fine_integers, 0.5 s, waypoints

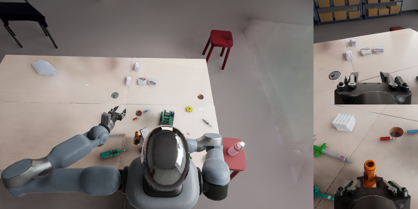R 342 159 52, 46 38 -80, 47 -87 -14, 27. L 481 255 211, 84 -23 -49, -29 -95 -5, 52. Camera -116 27 1247, 52 0 -85, 2 -100 1
34198,15919,5213,-26698,-6144,-8180,2696,48073,25538,21130,25852,-4256,15241,5176

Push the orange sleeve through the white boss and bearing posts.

34451,13096,10051,-24959,-10264,-10520,0,48258,19370,23719,23995,-8935,14230,8035
